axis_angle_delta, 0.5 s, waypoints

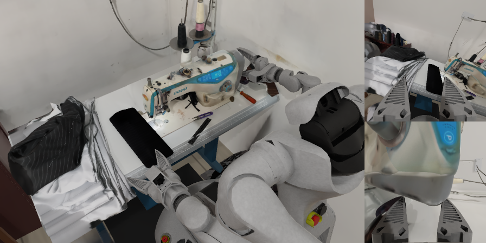R 641 -459 144, 97 2 -23, 23 0 97, 120. L 352 261 178, 93 0 -37, 12 -94 31, 119. Camera -185 477 1000, 56 -39 -73, -58 -81 -1

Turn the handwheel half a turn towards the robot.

right position: -1.4 -0.3 -1.2; rotation: 0.21 0.90 -0.38 1.8; gripper: 11.9
left gripper: 11.9
